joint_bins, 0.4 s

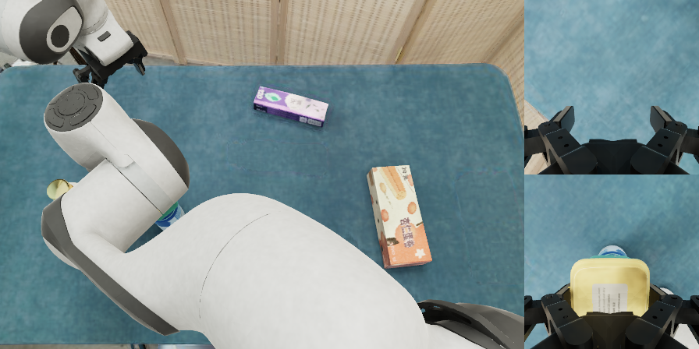R joints 31 27 17 -101 -10 127 141, 455 220 162, 0 -1 -100, -72 69 -1, 68. L joints -129 -52 119 -85 46 109 68, 697 329 177, 0 -2 -100, -77 64 -1, 85. Camera 246 -8 850, 37 3 -93, 8 -100 0

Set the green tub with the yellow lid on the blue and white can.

128 128 128 128 129 129 128 255 128 128 128 128 128 128 128 255
